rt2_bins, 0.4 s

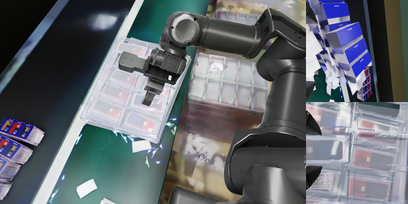R 310 -458 121, 26 2 -96, 8 -100 0, 55. L 263 325 373, 78 -23 -58, -28 -96 1, 94. Camera 190 -130 766, 13 -43 -89, -96 -29 0

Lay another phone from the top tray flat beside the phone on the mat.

0 128 129 97 128 128 128 101 128 128 128 128 128 128 0
